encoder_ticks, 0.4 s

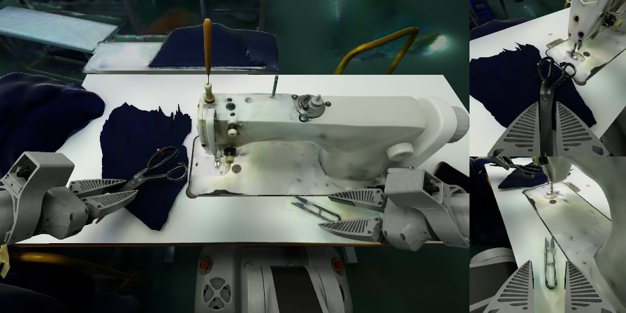R joints -75 -50 -34 -114 20 -47 34, 460 -64 37, 27 56 -78, 89 -45 -1, 62. L joints 101 66 0 -97 -37 29 -34, 496 384 58, 52 -36 -77, -59 -81 -1, 29. Camera 304 145 531, 51 0 -86, 1 -100 0
1199,1481,1663,747,2281,1509,2436,62,3198,2800,2045,949,1622,2384,1662,29

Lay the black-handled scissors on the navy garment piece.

1199,1481,1664,745,2281,1509,2435,64,3092,2679,2061,912,1563,2577,1873,0
